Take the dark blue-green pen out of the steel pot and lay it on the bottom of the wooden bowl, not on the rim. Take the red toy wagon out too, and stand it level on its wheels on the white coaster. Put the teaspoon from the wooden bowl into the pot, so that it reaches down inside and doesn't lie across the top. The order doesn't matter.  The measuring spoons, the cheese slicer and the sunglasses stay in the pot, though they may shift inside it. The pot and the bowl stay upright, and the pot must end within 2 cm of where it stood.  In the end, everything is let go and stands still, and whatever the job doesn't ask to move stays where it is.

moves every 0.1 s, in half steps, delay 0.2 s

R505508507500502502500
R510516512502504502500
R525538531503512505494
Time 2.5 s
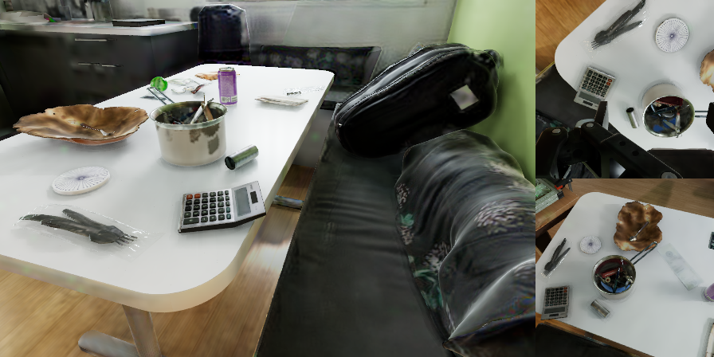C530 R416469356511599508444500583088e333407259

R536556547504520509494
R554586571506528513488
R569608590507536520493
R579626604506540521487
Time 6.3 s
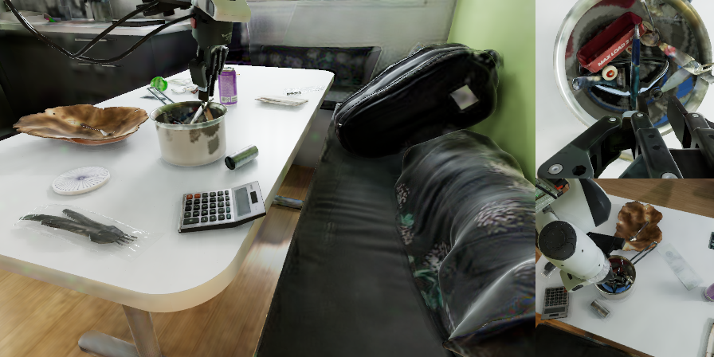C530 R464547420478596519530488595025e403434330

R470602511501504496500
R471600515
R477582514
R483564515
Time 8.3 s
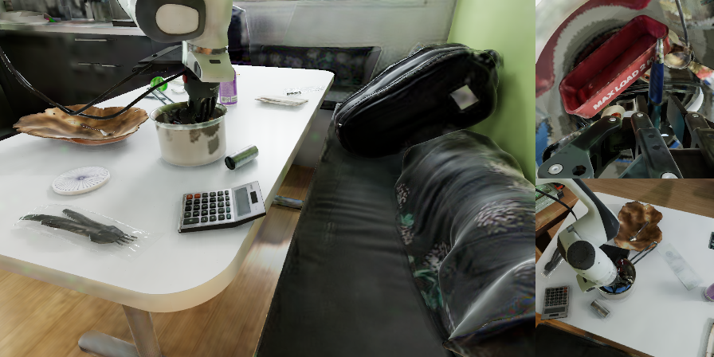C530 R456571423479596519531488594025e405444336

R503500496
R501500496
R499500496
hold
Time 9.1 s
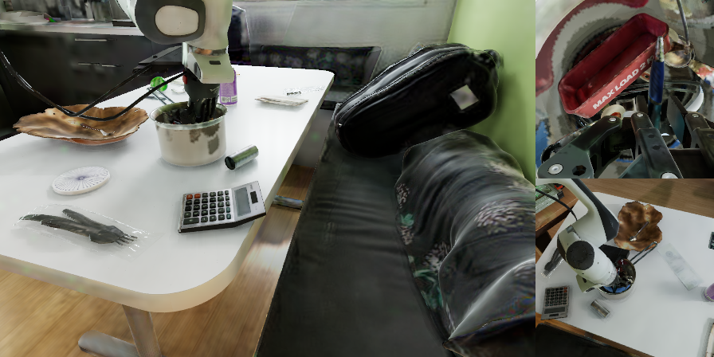C530 R457572423479596519532488594025e405444336

R500498498498500500475
R500496498498500500475
R500498498498500500479
R500498498498500500488
R495474495498500502489
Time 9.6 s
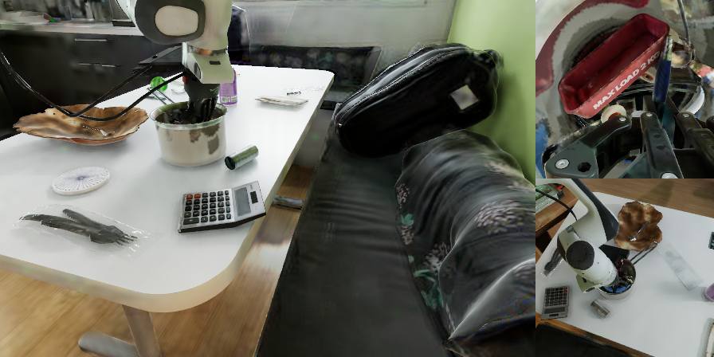C530 R457572423479596519532488594011e405443336

R488452490497500504489
R482416487495500503489
R477388484495500505490
R475352483495500503490
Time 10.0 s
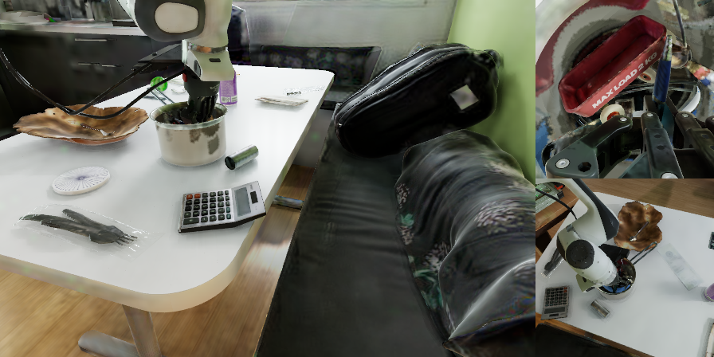C530 R456568424479596520531488594011e404441335

R475328481495502503490
R461328489492504499490
R446336494489508494490
R403402509482512485490
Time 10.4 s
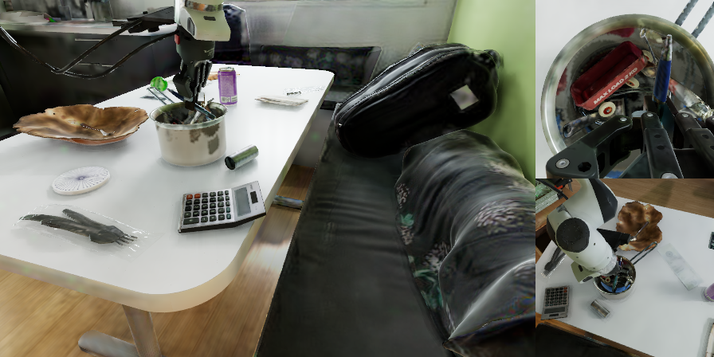C530 R454546425477595520530487595011e399431331

R362462522478516478490
R332512530474518473490
R323536535475520471490
R327540535477522469490
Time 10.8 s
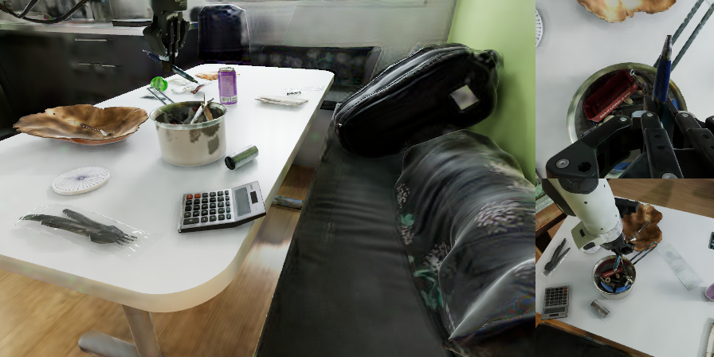C530 R437533429485598514533492594011e388422328

R335534533477522469490
R345534535479522468490
R349538537481522468490
R359560539482522466490
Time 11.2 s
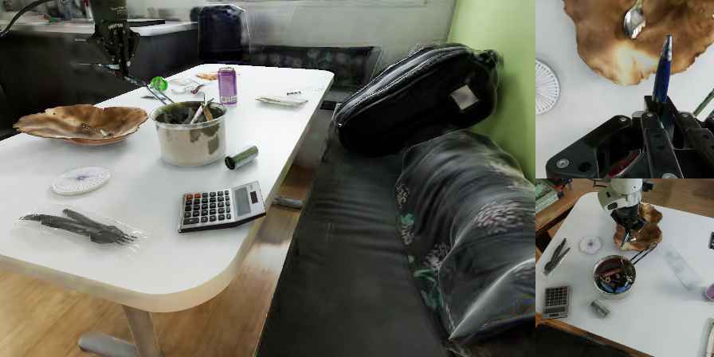C530 R408540435499600502539499592011e375421333

R367584539480522466490
R391600539481520468490
R415604543483520470490
R450586542488516475490
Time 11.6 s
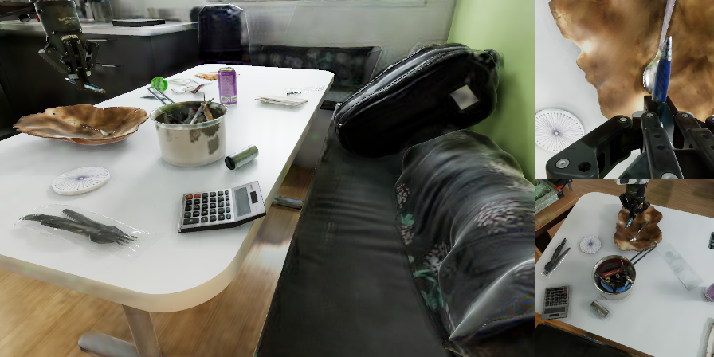C530 R383549438512599493546501589011e365425340

R474564540491512480490
R498534534495508485490
R509512528498506487490
R514500525500506490490
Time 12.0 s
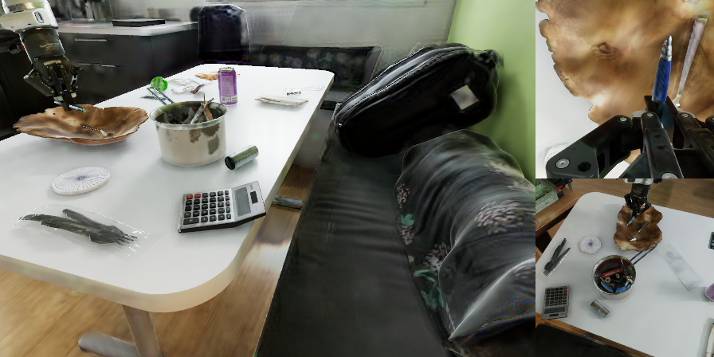C530 R374561440519597487551502586011e359432347

R511498520499504492490
R507498518499504492490
R505500515498504491490
R504504513499504494490
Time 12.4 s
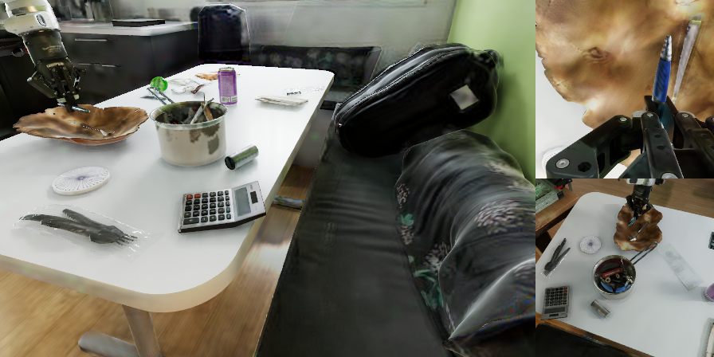C530 R375561442520597487552501586011e358434349

R502506511
R503506507
R504502503
hold
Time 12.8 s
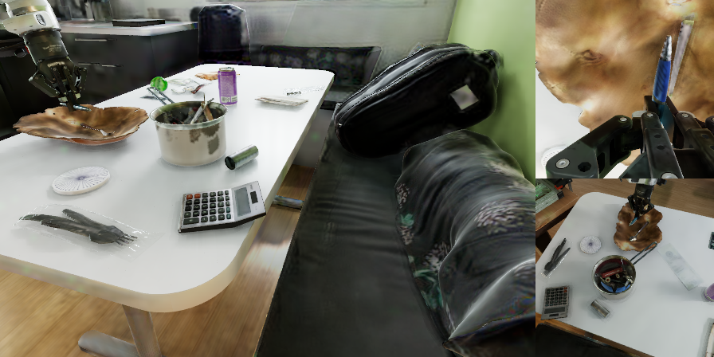C530 R375561443523596486553500585011e357436350

hold
R498496498
R499498496
R499498496
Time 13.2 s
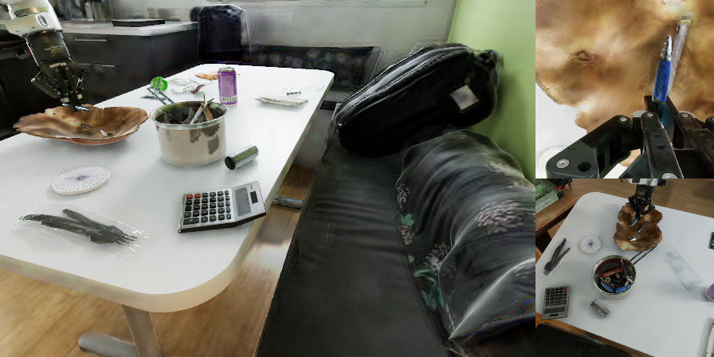C530 R376561444523596486553500585011e357437351

R499498496
R499498496
R499498496
R499498496
R496514497502500500490
R496532497504500501490
R501550496
R505564497
R509566498
R513564498
R514554501
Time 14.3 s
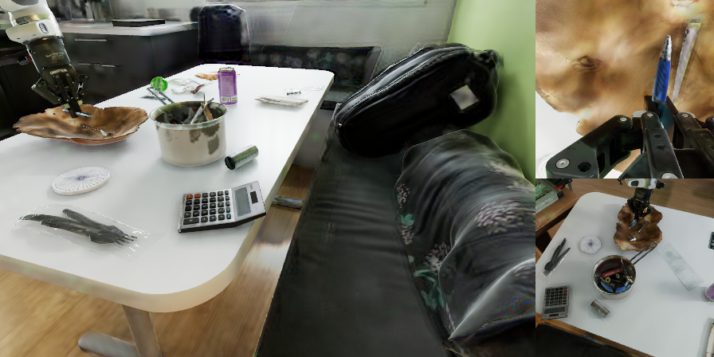C530 R376567442523596486553500585011e357438352

R514548503
R510534500
R509524498502502500490
R507516495
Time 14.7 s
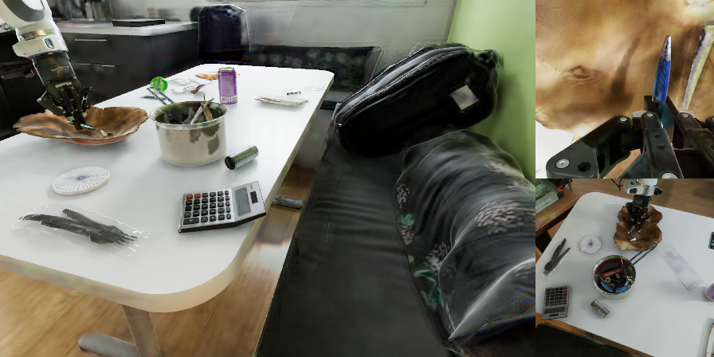C530 R377574441523596485553500585011e357441353

R507510495500502500490
R505510495
R505508497
R505508497
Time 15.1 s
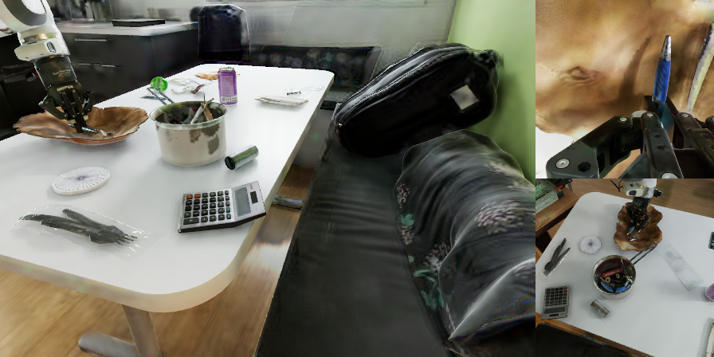C530 R378575440523596485553501584011e358442354

R505508497
R505508497
R502508498
R502506500
R500504502
R499502504
R499502504
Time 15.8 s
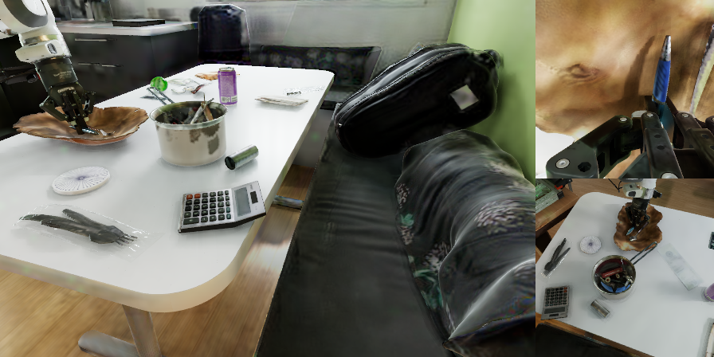C530 R378575440523596484554501584011e358442354

hold
hold
hold
hold
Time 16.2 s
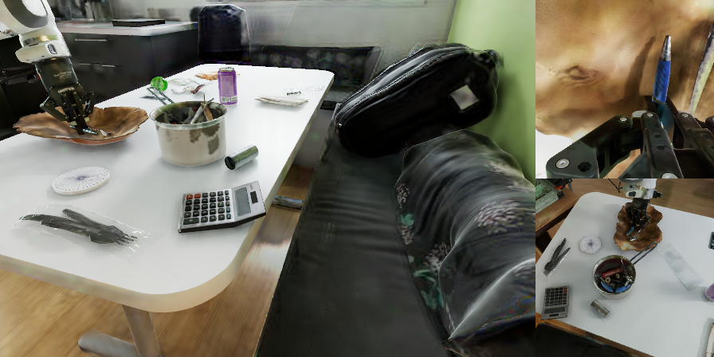C530 R378576440523596485554500584011e358442354

hold
R500500500500500500514
R500498500500500500510
R500500500500500500510
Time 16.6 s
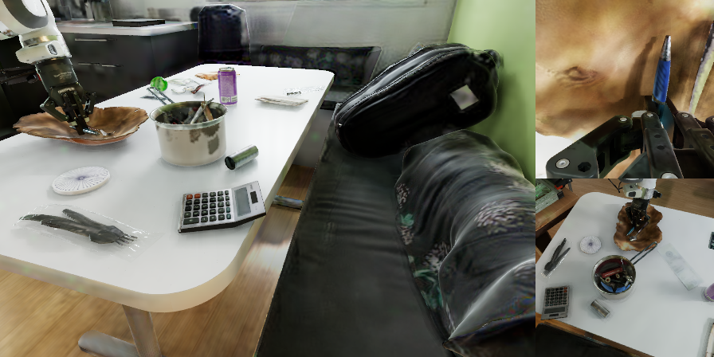C530 R378576440523596485554500584012e358442354

hold
R493478503
R489458506
R506420501504506503500
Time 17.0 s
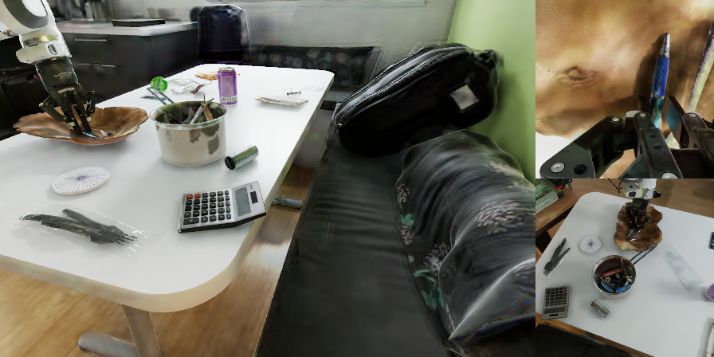C530 R378576440523596485554500584021e358441353

R521388494505512505500
R555364476507520507500
R584354454508528512500
R609372437507534516500
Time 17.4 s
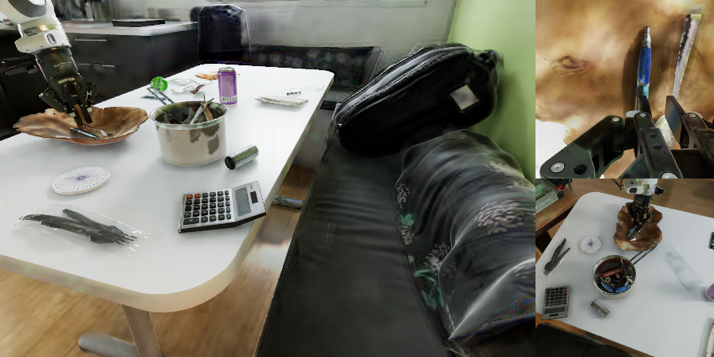C530 R381566443523597489557497582021e360437350

R623392425509536518500
R632426421509534520509
R636452423508532522509
R637472431510530522506
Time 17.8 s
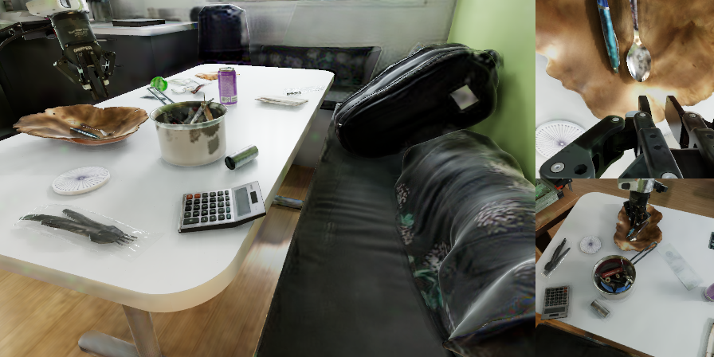C530 R402549437516598491571495570024e367427342

R637480438511528520500
R638486444511528520500
R637488450511528520500
R623492461511526518500
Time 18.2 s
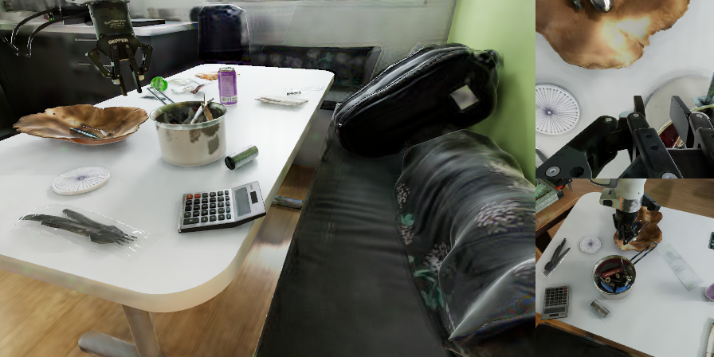C530 R427546426508599492583498556030e376424337

R611496473511522516500
R579502490510514514500
R555506502506510511500
R524506513504504511500
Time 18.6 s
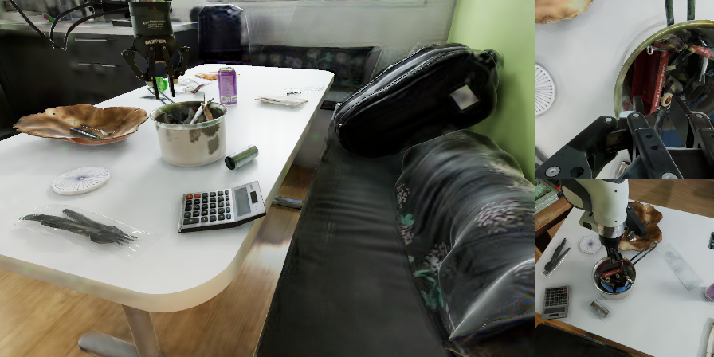C530 R446546417501600496590500543030e384424334

R505504519502500509500
R496500522502496509500
R492498519502496509500
R492496519502496509500
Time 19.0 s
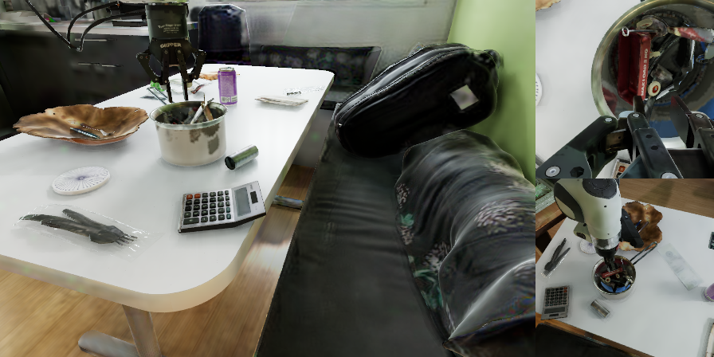C530 R450547417500600497591501540030e386426334

R491496517501496508500
R494496513501496506500
R496498509
R499500504
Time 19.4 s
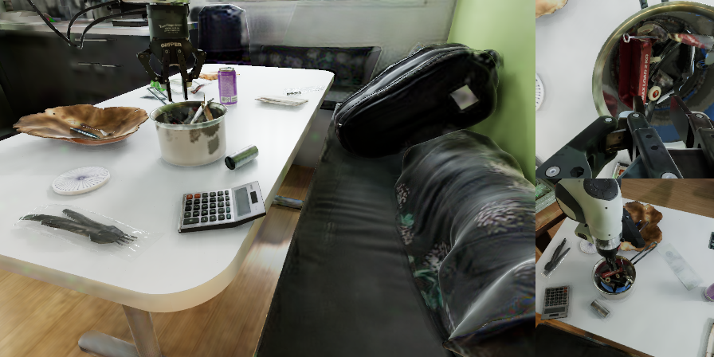C530 R449546419497600498591503541030e387426335

hold
hold
hold
hold
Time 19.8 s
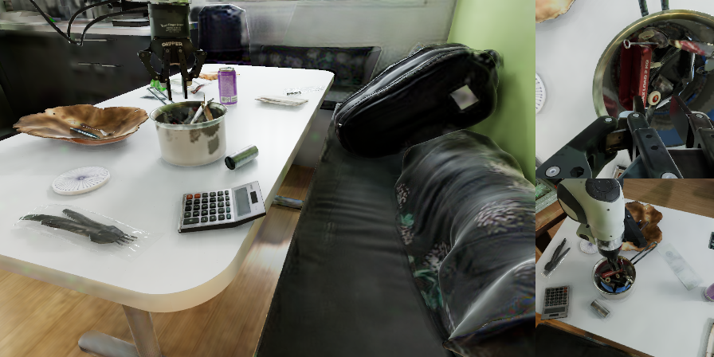C530 R449547419496600498590504542030e387427335

hold
hold
hold
R500518500500504500500
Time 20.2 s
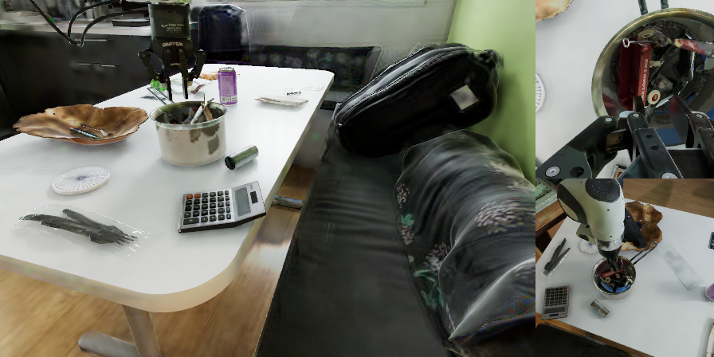C530 R449547419496600498591504542030e387428336

R502536502500510500500
R503564505502510500500
R508586510502510498500
R508588510503508496500
R508580510503506496500
R506564511503506496500
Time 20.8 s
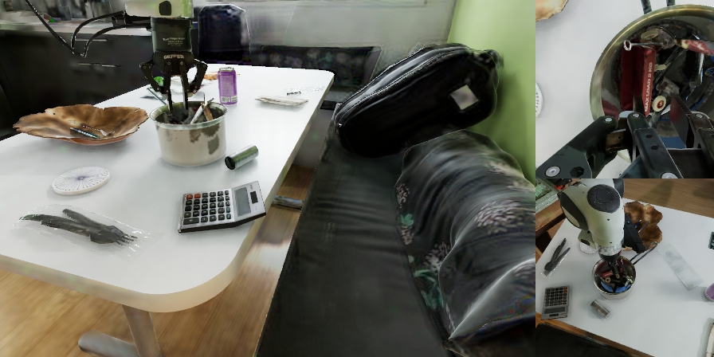C530 R449556419495600498591505540030e388431338

R504552513505506497500
R503542515505504497500
R501540514505504497500
R498528512
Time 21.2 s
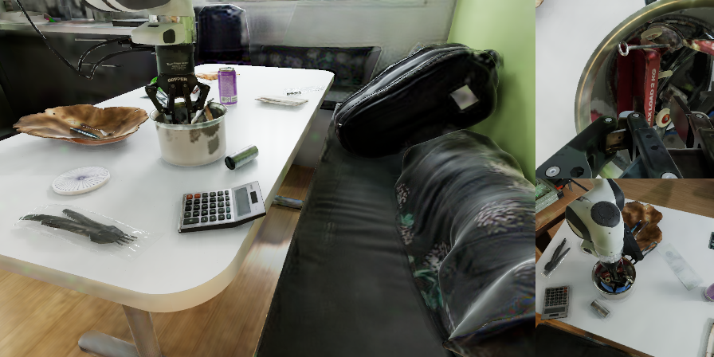C530 R450565418496600498592505539030e390435341

R494520509502504500500
R493510507
R493506505502504502500
R493504505
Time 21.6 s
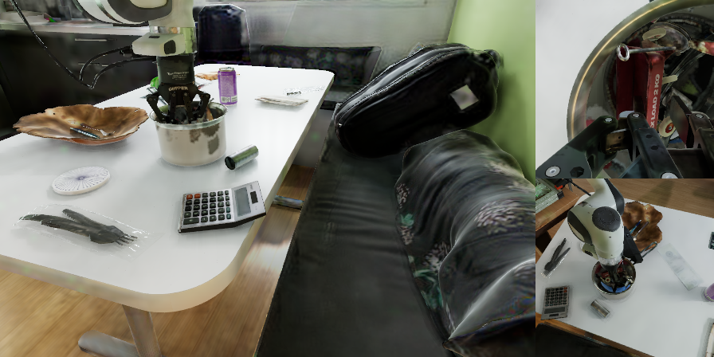C530 R449568418496600497592505539030e390437342

R493504505
R493504505
R493504505
R495502505
R495502505
R497502504
hold
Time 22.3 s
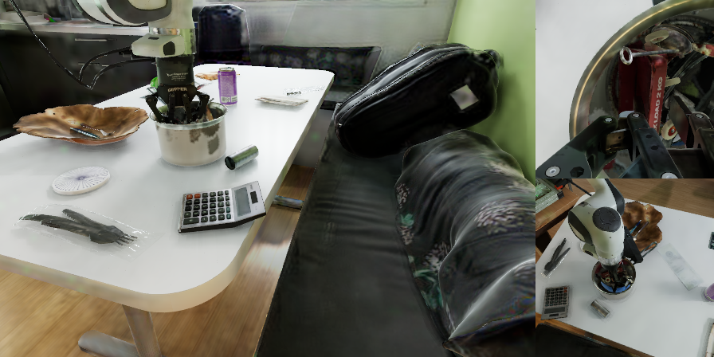C530 R448569418495600497592505539030e390437342

hold
R504500501
hold
hold
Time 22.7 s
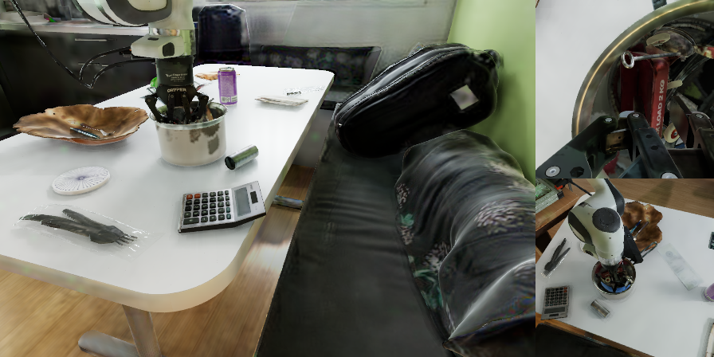C530 R448569418494600498592506538030e391437342

hold
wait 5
R508502499498500500493
R514502501496498501493
R516502499496498501490
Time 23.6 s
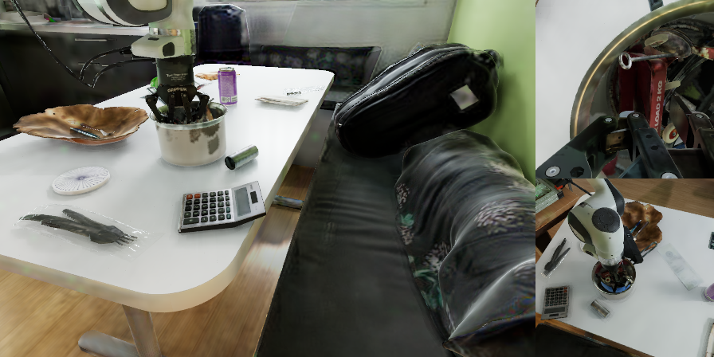C530 R448569419495600498593505537028e391438342

R517504497495498503495
R513502494495498503493
R509502494495498503500
R505500495495498503491
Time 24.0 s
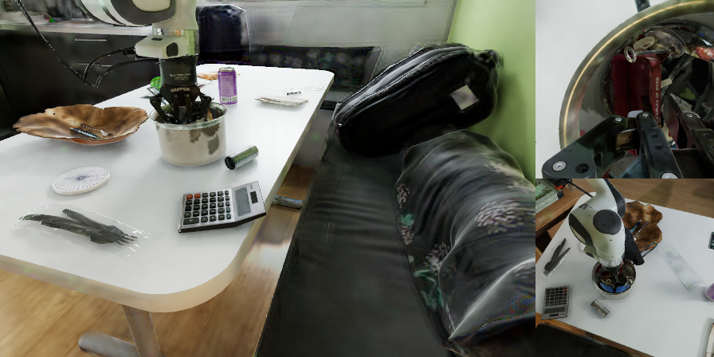C530 R450569420495600498593505537018e391439343

R501500494495498503495
R501500494496498501489
R501500492496498501492
R501500494496498501490
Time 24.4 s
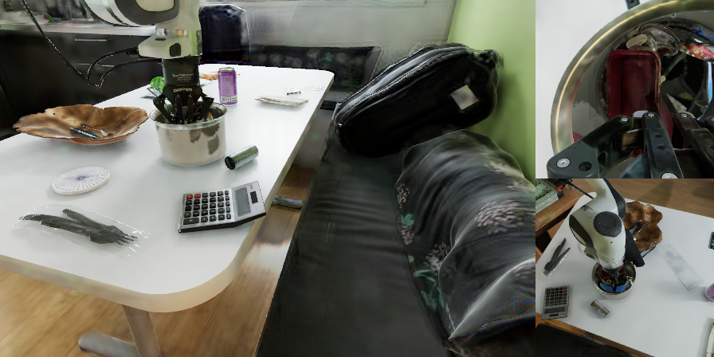C530 R451569420494600498593506537010e392439343

R503500494496498501490
R503500494
R503498496
R507480495
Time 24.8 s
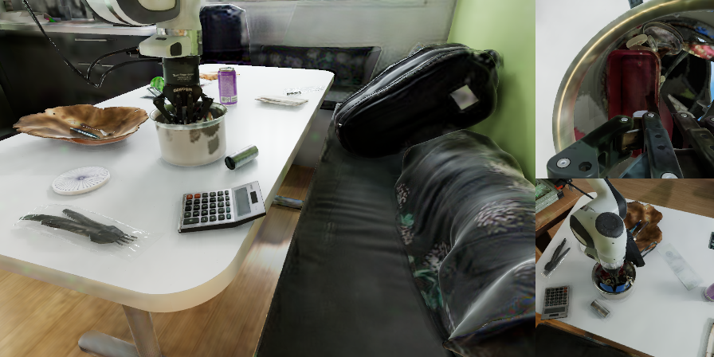C530 R451569419493600496592508538010e392440343

R511462494
R511438494
R509416494
R503382496
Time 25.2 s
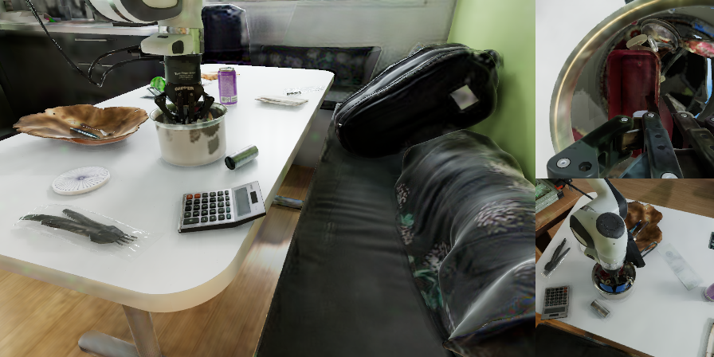C530 R452567419494600495592508538010e392439342

R494354497
R492332499
R492322501504500499490
R460350476504498503490
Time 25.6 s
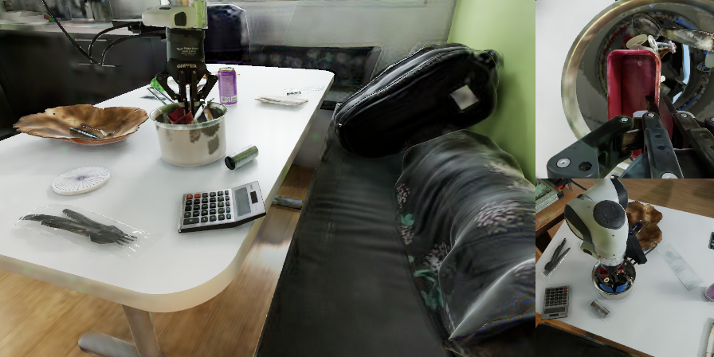C530 R455551419494600495592508538010e391433339

R427384454503494507491
R386440420499490514490
R357482393497484518491
R356534378496480522491
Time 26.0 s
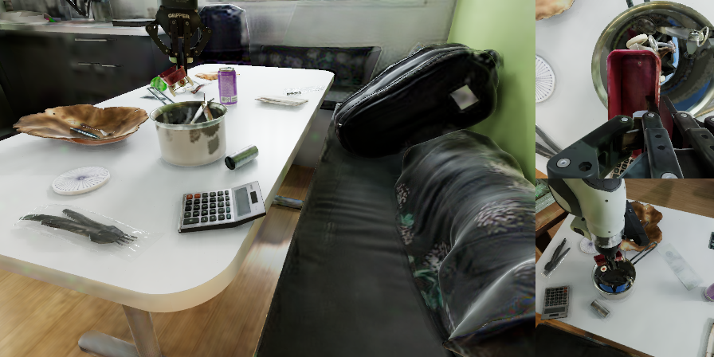C530 R451532417492600495592509539010e387424332

R365570374498480524491
R382598381502480525491
R393618393506482525491
R398606410508484524491
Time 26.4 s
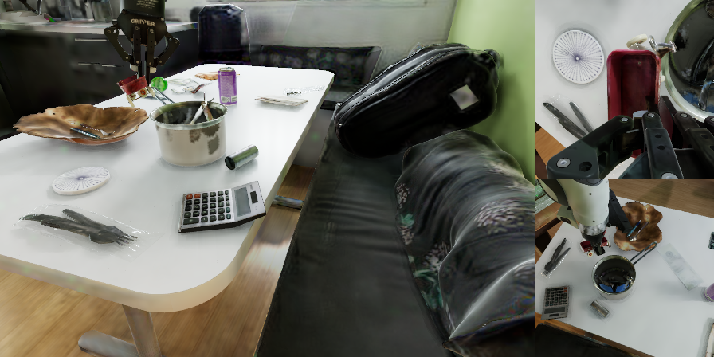C530 R434540400482597487586522546010e383417326

R402590425509488520491
R418560450509492516491
R433540467510494512491
R456518486511496506491
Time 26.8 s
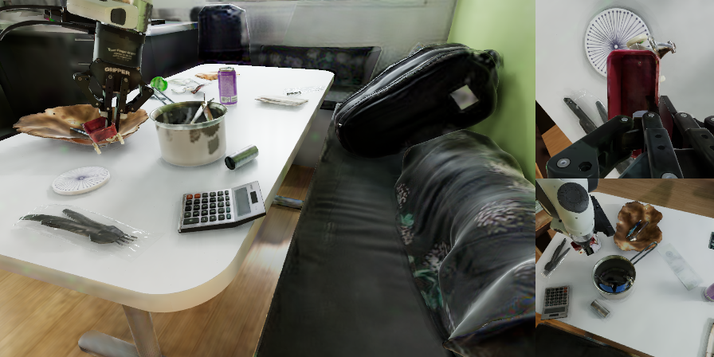C530 R422556386472595484579532552010e383417325

R472506497511500504491
R481498503512500502491
R485494505512502502491
R485494505510502502491
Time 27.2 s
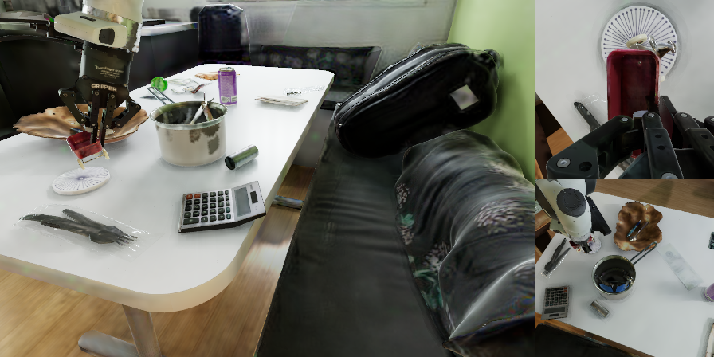C530 R418559384470594483578534553010e383417325

R485494505510502502491
R486492501508502501491
R490490498506500501491
R494490497
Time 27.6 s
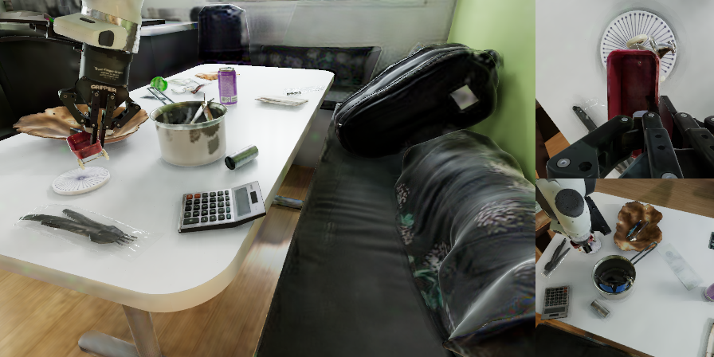C530 R417559385469594486578533554010e383416324

R496492497
hold
hold
R502504502
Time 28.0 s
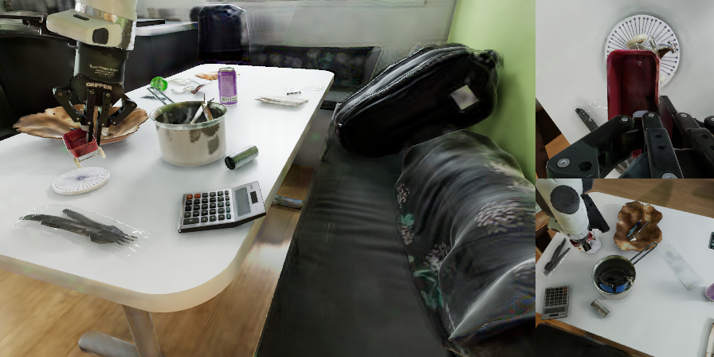C530 R416557384469594488577532555010e382415323

R502504502
R502504502
R502504502
R502504502
R502504502
R502504502
R502504502
R486516499493500507491
R470528497485500516491
R457540500479500525491
R453548510477500528491
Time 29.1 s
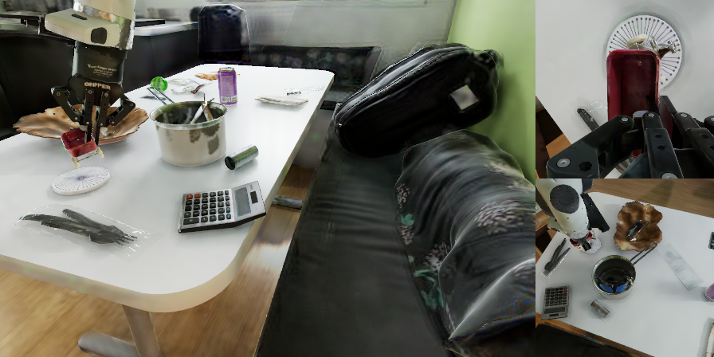C530 R414558383468594487577534554010e382416324

R469548515480500523491
R483544515485502518491
R497540516490502510491
R506534513495504505491
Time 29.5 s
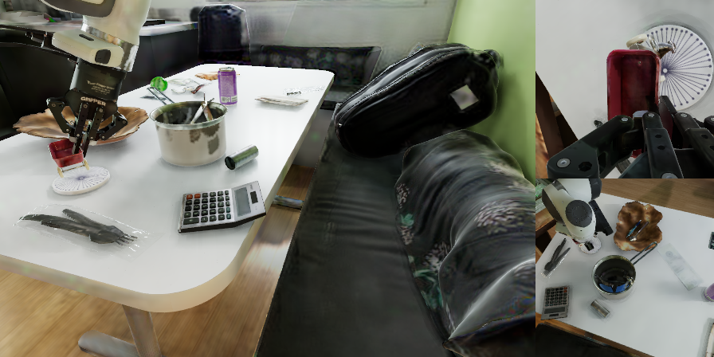C530 R408565384458588478572547552010e385421330

R510528514
R512526514498502500491
R510518512
R508512512
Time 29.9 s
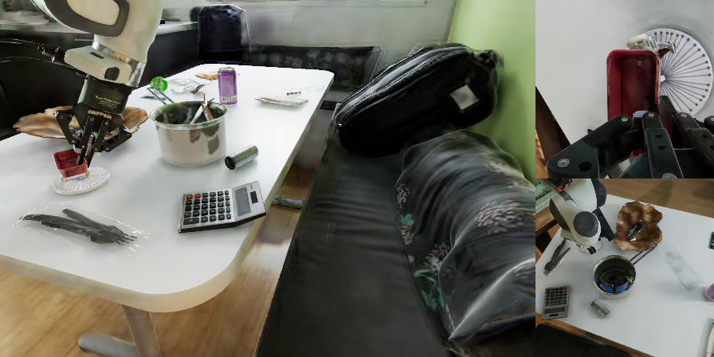C530 R408570384456587477571549550010e387426334

R508508510
R508504510
R506504509
R507502507
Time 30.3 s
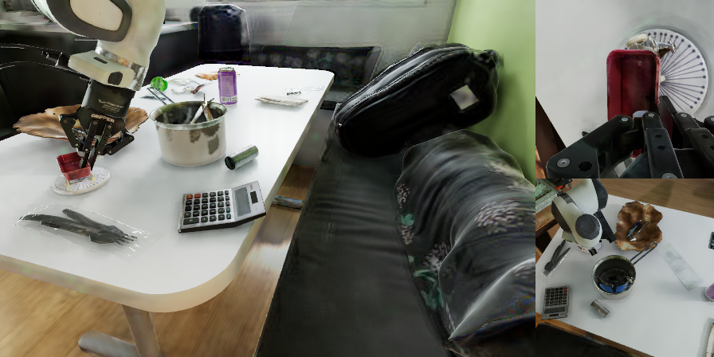C530 R409571385457587477571549550010e388427334

R505502507
R505502505
R505504505
R504502503
hold
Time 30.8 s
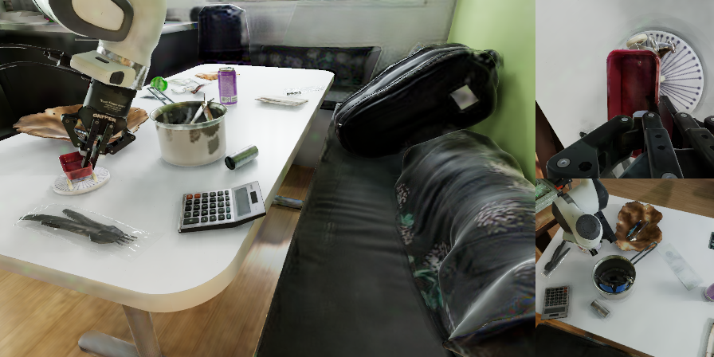C530 R409571386457587477571548551010e388427335

hold
R499502496
R499502496
R499502496
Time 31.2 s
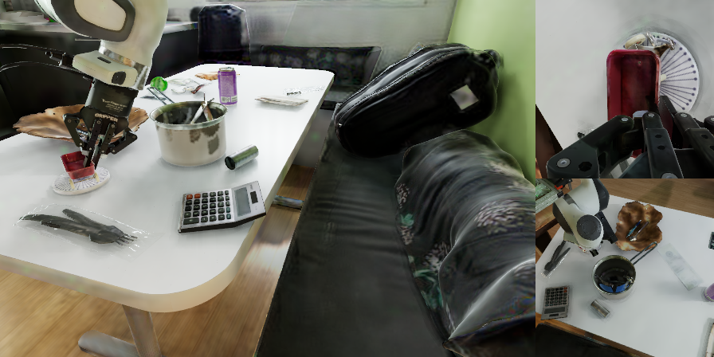C530 R410572387457587477571548551010e388428335

hold
hold
hold
hold
